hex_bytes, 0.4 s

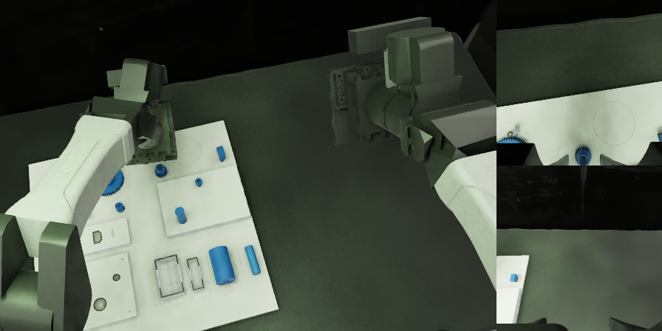R 158 592 394, -19 66 72, 97 1 24, 74. L -172 768 429, -4 88 47, 99 -2 11, 36. Camera 819, -1 88 48, 100 1 0

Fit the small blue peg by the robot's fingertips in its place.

8008008008008008000007D87FD83B8107D37FC832
